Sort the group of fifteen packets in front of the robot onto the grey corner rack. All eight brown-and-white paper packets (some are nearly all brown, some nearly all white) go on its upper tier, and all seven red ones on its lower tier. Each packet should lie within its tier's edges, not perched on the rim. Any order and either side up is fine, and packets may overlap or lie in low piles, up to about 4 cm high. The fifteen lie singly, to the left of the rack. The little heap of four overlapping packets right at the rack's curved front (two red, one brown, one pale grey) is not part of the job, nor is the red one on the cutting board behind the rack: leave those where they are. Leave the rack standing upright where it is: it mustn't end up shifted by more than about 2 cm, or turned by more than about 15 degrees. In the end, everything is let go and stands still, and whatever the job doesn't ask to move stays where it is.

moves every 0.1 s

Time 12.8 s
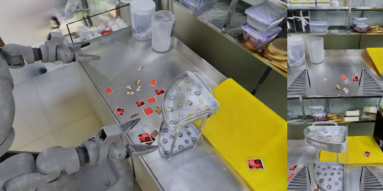C551 R504669342579538548551503414119e359613273 L439660452581530550552501415119e299613366

L498512499499500501460
L496525498497499503460
L493547497495499506469
L490564497495499509493
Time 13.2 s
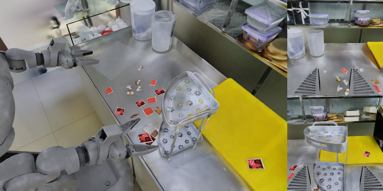C551 R504669342579538548551503414119e359613273 L437670451580535549553500415072e300615367

L488572496494498510500
L489573495494498510500
L489574496494498510500
L489573496494499509500
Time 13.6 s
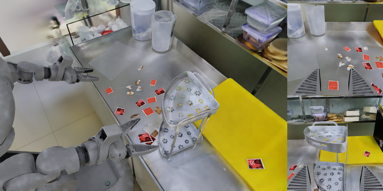C551 R504669342579538548551503414119e359613273 L431703449571552547555500417068e304624370

L490568496494499508500
L491563496495499508500
L494545498496499506500
L496530499497499504500
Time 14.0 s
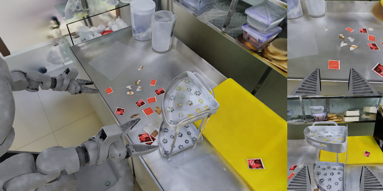C551 R504669342579538548551503414119e359613273 L428725447565562544556500417068e308632373

L499514500
L500505500
hold
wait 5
L505506505501501500488
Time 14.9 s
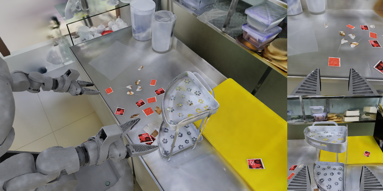C551 R504669342579538548551503414119e359613273 L428728448564563544556500417065e310634374

L512512510501501500488
L522518517500502500494
L528522522
L523517520501502500500
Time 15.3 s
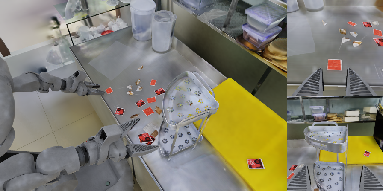C551 R504669342579538548551503414119e359613273 L436736453565563543555501416055e315642380

L518511514
L509505508
L504500504
L501499501
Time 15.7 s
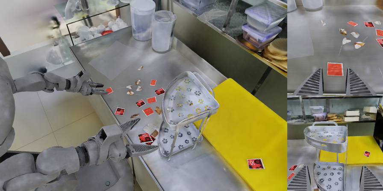C551 R504669342579538548551503414119e359613273 L439738456565563543554501416055e319645383

hold
hold
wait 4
L509505507
L519511514
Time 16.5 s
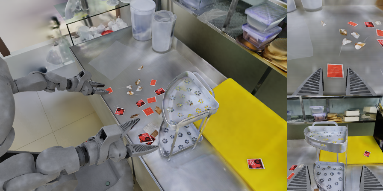C551 R504669342579538548551503414119e359613273 L441740458565563543554501416055e320647384

L517511512
L510507506
L504505501
L502503499
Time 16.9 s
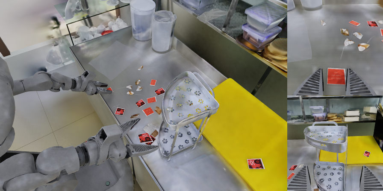C551 R504669342579538548551503414119e359613273 L444743461565563543554501416055e324650387

L502502498
L502501498
L502501498
L502501498
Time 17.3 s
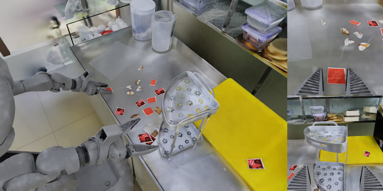C551 R504669342579538548551503414119e359613273 L444743461565563543554501416055e324650387

L502501498
L501501499
L501502499
hold
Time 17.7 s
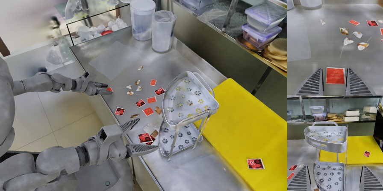C551 R504669342579538548551503414119e359613273 L444744460565563542554501416055e324650387

hold
L500501500
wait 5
L499501500
hold
L499502500
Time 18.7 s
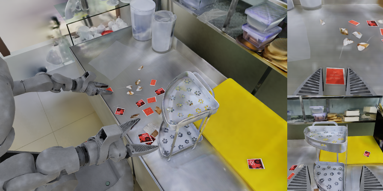C551 R504669342579538548551503414119e359613273 L445744460565563543554501416055e324650387

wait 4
L499502500
L499502500
L498502500
L498502500
L498502499
L498502499
L498502500
L498501500
L498502499
L498501499499500500478
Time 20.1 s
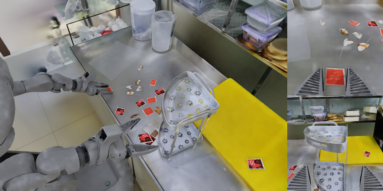C551 R504669342579538548551503414119e359613273 L445744460566562543554501416049e325650387

L498501500499500500478
L498501500500500500491
L498501500500500500494
L497493499499500500494
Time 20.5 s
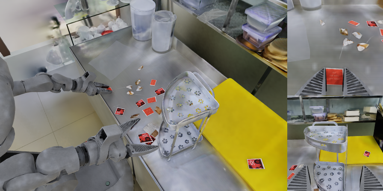C551 R504669342579538548551503414119e359613273 L445743460566563542554501416040e324650387

L496484498499500500495
L496474498500500500505
L495471497
L496482498
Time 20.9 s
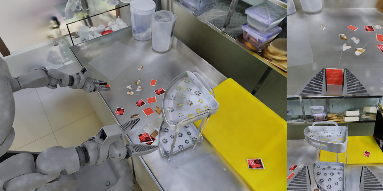C551 R504669342579538548551503414119e359613273 L443735459565563542554501416040e321647385

L498494500
hold
L501498501
L501498501
L501498501
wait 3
L509497491500504500507
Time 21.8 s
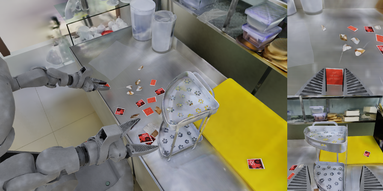C551 R504669342579538548551503414119e359613273 L443734459566563542553500415040e320647385

L518496482500507500500
L534494464500513500500
L544491453501517500500
L549488450501519500500
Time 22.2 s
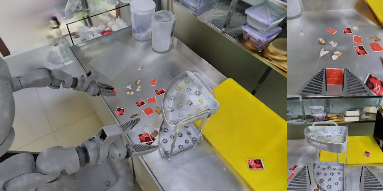C551 R504669342579538548551503414119e359613273 L457731443573563528536500407040e323649391

L550488450501519500500
L551488450501520500500
L551488451501520500500
L551488453501519500500
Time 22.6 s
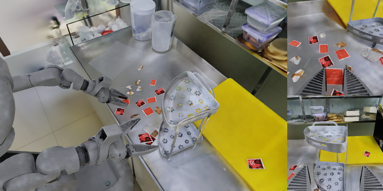C551 R504669342579538548551503414119e359613273 L475727423577563509512499401040e331654401

L551489452501519500500
L552488453502519500500
L552487455502519500500
L555488457502517499500
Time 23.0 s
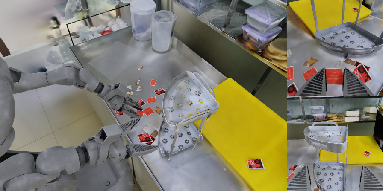C551 R504669342579538548551503414119e359613273 L498723398576563485481499402040e353660413

L558490460502515499500
L564492465501511499500
L569494472501507499500
L571499475501504499500
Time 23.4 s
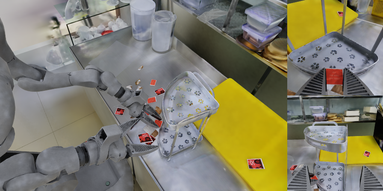C551 R504669342579538548551503414119e359613273 L522722383573563474467499405040e380660417

L572501478
L564514482
L557525482
L541523485
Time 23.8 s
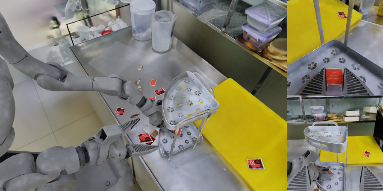C551 R504669342579538548551503414119e359613273 L545731376573563474467500406040e403653413

L530513489
L516505495501500499514
L506500498501500500511
L502499500500500500506
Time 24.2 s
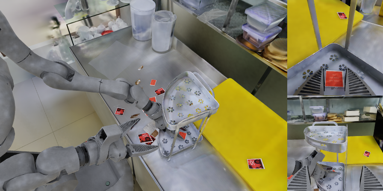C551 R504669342579538548551503414119e359613273 L550733374574563474467500406050e411649411

hold
hold
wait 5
L492494503
L484487505
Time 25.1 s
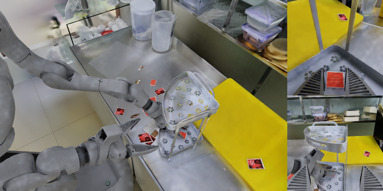C551 R504669342579538548551503414119e359613273 L549730375574562474467500406050e408651412

L466480510
L453474515
L442482519501500501511
L437492522501499501511
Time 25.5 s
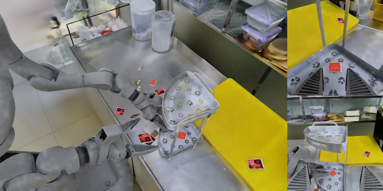C551 R504669342579538548551503414119e359613273 L532719381575561474466501406057e389658415

L436504526500496502507
L438510529500493502500
L447520535500482502500
L457527542500473501500
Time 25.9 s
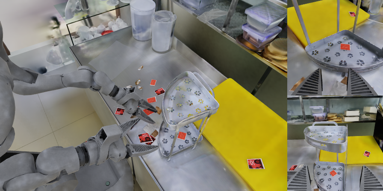C551 R504669342579538548551503414119e359613273 L512723396578562489485502401061e367662410

L468530538499469501500
L477531537499467501500
L483529531498469501500
L486526528498472500500
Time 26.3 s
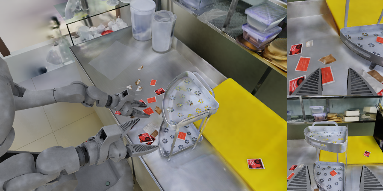C551 R504669342579538548551503414119e359613273 L503734412575562524529501404061e359662389

L491518520499480500500
L494512512499487500500e507499494
L497506506499494500500e503501504
L499501503
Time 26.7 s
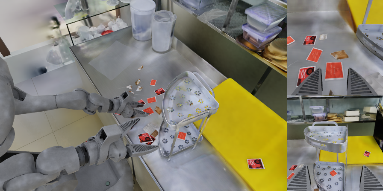C551 R504669342579538548551503414119e359613273 L501738416570563534544500410061e362662384

hold
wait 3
L509506506500498500500
L519513511500496500500
L517510510501496500500
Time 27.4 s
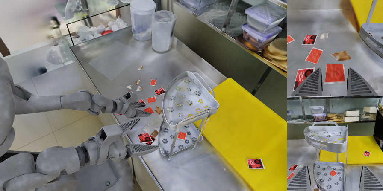C551 R504669342579538548551503414119e359613273 L505742418569563537547500412061e366662386

L511506506e513502516
L504505503e505502518
L501503505
L501502503
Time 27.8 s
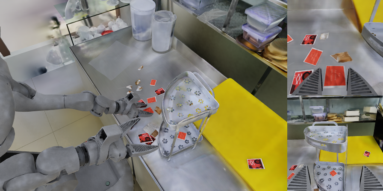C551 R504669342579538548551503414119e359613273 L506744419568563538548501412061e369663390

hold
L501500500500500500478
L500500500500500500478e500501511
L500500500500500500490e499501512
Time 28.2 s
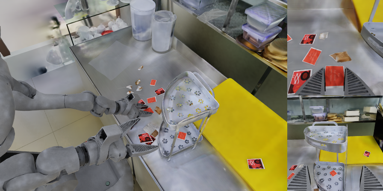C551 R504669342579538548551503414119e359613273 L507744419568563537548500412045e369663391

L500500503501500500494
L499492499500500500494
L497484498500500500494
L494477497500500500504
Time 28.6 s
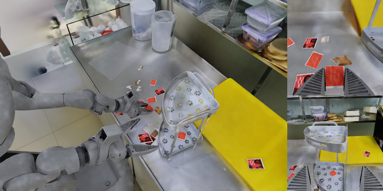C551 R504669342579538548551503414119e359613273 L507739420569562538548501412045e368663392

L492474495
L494485496e493500505
L497497496e498501507
L498502498
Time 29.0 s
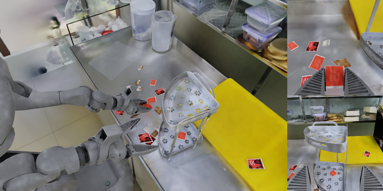C551 R504669342579538548551503414119e359613273 L505734419568562538548501412045e366663392

L500501497
L500501497
L500501497
hold
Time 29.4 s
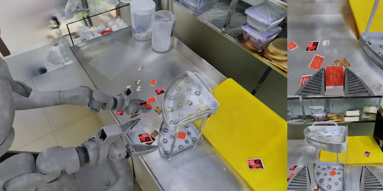C551 R504669342579538548551503414119e359613273 L505734419569562538548501412045e366663392

hold
hold
hold
L500497487500504500507
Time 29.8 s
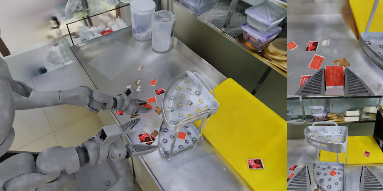C551 R504669342579538548551503414119e359613273 L505733418569562537547501412045e365663392

L499493475500508500500
L497488453500514501500
L494484438500519501500
L493483431500522500500
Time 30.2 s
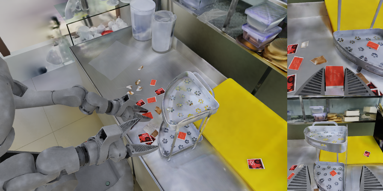C551 R504669342579538548551503414119e359613273 L505727397575562521526500404045e362663394

L493483433500522500500
L500485437500520501500
L509485444501518500500
L528488461501512499500
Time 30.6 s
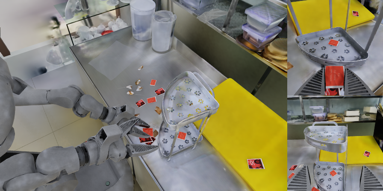C551 R504669342579538548551503414119e359613273 L506722371578563499499500400045e365663399

L541492475501508500500
L555496487501504500500
L564499494
L553510496
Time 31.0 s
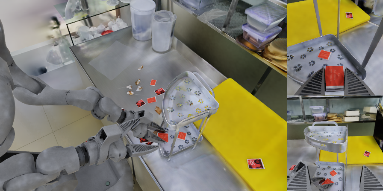C551 R504669342579538548551503414119e359613273 L526724366577564496494502400045e384661399

L538519498
L520525499
L511523500
L505513500499500499514
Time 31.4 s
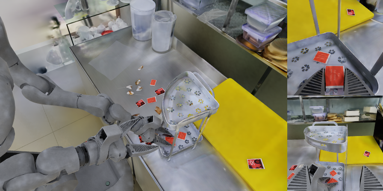C551 R504669342579538548551503414119e359613273 L533733365577563496494502400047e393659399

L503503501499500499511
L503499501499500499506
hold
hold
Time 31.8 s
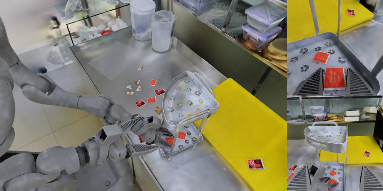C551 R504669342579538548551503414119e359613273 L534733365578563496494501400055e393659399

hold
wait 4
L498489500
L496477500
L486472500
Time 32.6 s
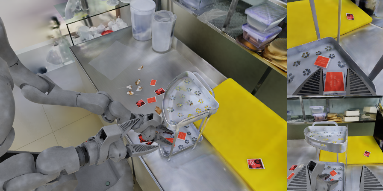C551 R504669342579538548551503414119e359613273 L533727365578562495494500400055e391660399

L478472501
L461483503
L448493503
L445504510501499502500
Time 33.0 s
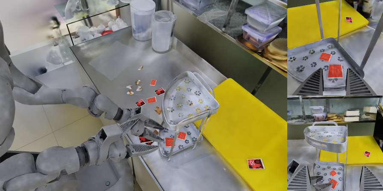C551 R504669342579538548551503414119e359613273 L519719367579562495494500400055e377662400

L450508517501498502500
L464512536501495501500
L474515550501494501500
L487517558500493501500
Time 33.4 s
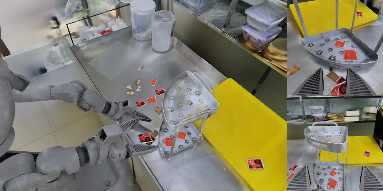C551 R504669342579538548551503414119e359613273 L507723384578563502501501400055e363663404

L494518562500493500500
L498519564500492500500
L498519564500492500500
L499518564500492500500
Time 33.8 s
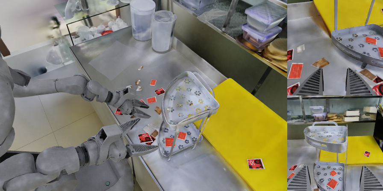C551 R504669342579538548551503414119e359613273 L505731410577563510513500401055e360662411

L500517565500492500500
L500515559500493500500
L501514554501494500500
L501510539501496500500
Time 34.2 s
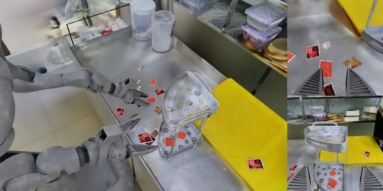C551 R504669342579538548551503414119e359613273 L505737434576563518523501403055e361661416

L501506526500497500500
L501503511
L501501503
hold
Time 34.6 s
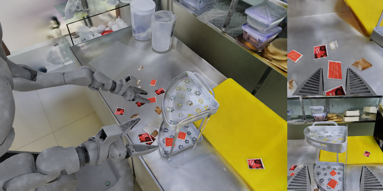C551 R504669342579538548551503414119e359613273 L505738439575563520525501403055e363660417

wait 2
L511506502500500500494
L522512505500500500494
L520510504
L512506503
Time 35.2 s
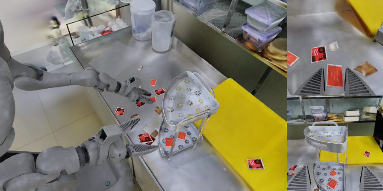C551 R504669342579538548551503414119e359613273 L511742440575563520525500403049e368660419

L504505500
L501504499
L501503499
L501502499
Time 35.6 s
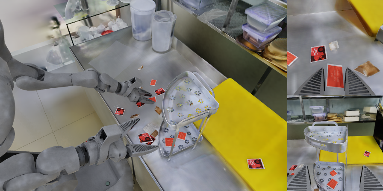C551 R504669342579538548551503414119e359613273 L512744441575563520525500403049e370660419

L501501499501501500480
L500500499501501500480
L500500499500500500492
L500500500500500500495
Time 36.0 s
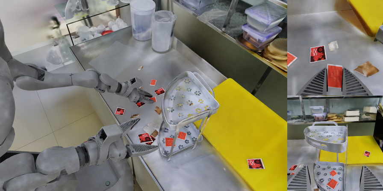C551 R504669342579538548551503414119e359613273 L512744440576563519525500403034e370660419

L498492499
L496484499
L493478500500500501506
L491475501
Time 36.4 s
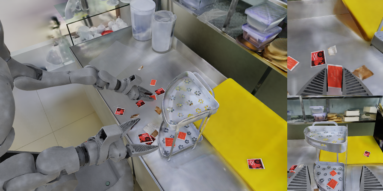C551 R504669342579538548551503414119e359613273 L512736439576562519524500403034e368660419

L494485501
L496497501
L497502501
L497502502
L497502502
L498502501
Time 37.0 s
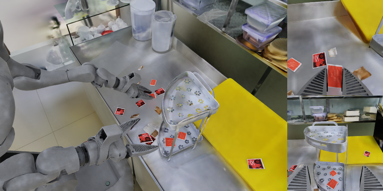C551 R504669342579538548551503414119e359613273 L511734439576563519524500403034e366660419

L499501501
hold
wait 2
L500496489500506500500
L501491479500513500500
